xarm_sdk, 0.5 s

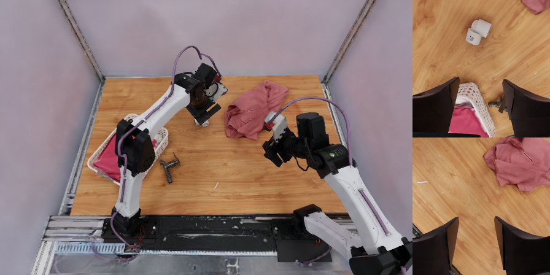R 223 -188 213, 54 53 -65, 78 -61 15, 57. L 403 70 156, 38 -14 -92, -74 -64 -21, 70. Camera -182 18 953, 52 1 -86, 1 -100 -1
right.set_servo_cartesian([222.8, -188.2, 212.7, 166.9, -48.3, 61.9])
right.set_gripper_position(550)
left.set_servo_cartesian([403.2, 70.4, 156.1, -167.3, -20.0, -53.6])
left.set_gripper_position(676)

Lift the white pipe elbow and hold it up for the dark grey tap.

right.set_servo_cartesian([213.6, -163.0, 218.6, 157.1, -44.2, 94.8])
right.set_gripper_position(548)
left.set_servo_cartesian([463.9, 55.5, 80.4, -168.2, -13.7, -71.4])
left.set_gripper_position(680)
